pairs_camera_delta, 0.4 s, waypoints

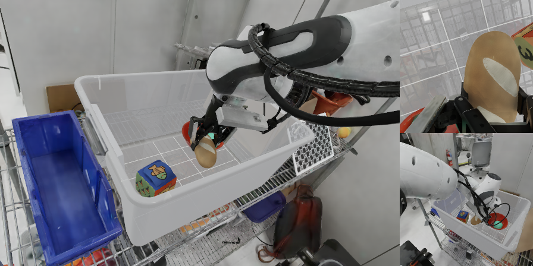R 8 43 688, -37 78 51, -87 -10 -49, 56. Camera 583, 26 -74 -62

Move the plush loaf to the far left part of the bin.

position x=-93 y=-40 z=-4 rotation rx=-7.4 ry=+20.3 rz=+20.0 grip=-40
